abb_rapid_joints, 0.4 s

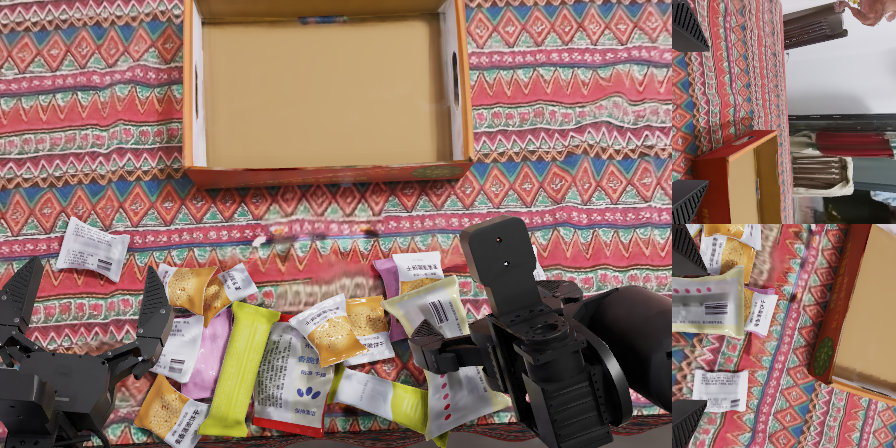R joints -17 -53 35 -143 -127 45 -90, 301 -137 92, 37 11 -92, 29 -96 0, 108. L joints 47 13 10 -142 13 14 -3, 374 240 118, 96 -13 -26, -14 -99 -2, 108. Camera 154 14 1016, 26 -1 -97, -5 -100 0
T_ROB_R: MoveAbsJ [-17.3,-52.8,35.1,-142.9,-126.9,44.5,-89.6], vmax, fine, tool0;
T_ROB_R: g_MoveTo 107.8;
T_ROB_L: MoveAbsJ [47.4,13.4,9.7,-142.3,12.9,14.3,-3.3], vmax, fine, tool0;
T_ROB_L: g_MoveTo 107.8;

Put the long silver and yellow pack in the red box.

T_ROB_R: MoveAbsJ [-30.7,-54.0,50.9,-140.6,-130.7,37.7,-89.2], vmax, fine, tool0;
